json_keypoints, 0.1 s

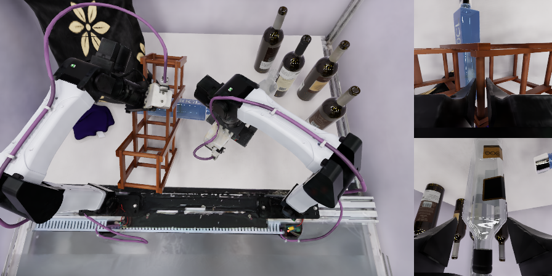R 271 -136 192, 22 -23 -95, 60 80 -5, 84. L 281 138 219, 11 -59 -80, -97 11 -21, 12. Camera -32 -23 830, 33 0 -94, 1 -100 0
{"right": {"points": [244.9, -108.4, 305.6, 240.1, -177.2, 194.5, 302.2, -94.0, 188.9]}, "left": {"points": [267.6, 209.6, 314.2, 264.9, 140.0, 215.2, 296.3, 136.5, 222.1]}}

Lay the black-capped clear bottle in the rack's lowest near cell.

{"right": {"points": [247.1, -113.2, 298.2, 247.5, -178.2, 184.7, 309.2, -94.1, 184.7]}, "left": {"points": [267.7, 209.6, 314.3, 271.0, 139.4, 216.6, 290.5, 137.3, 220.8]}}
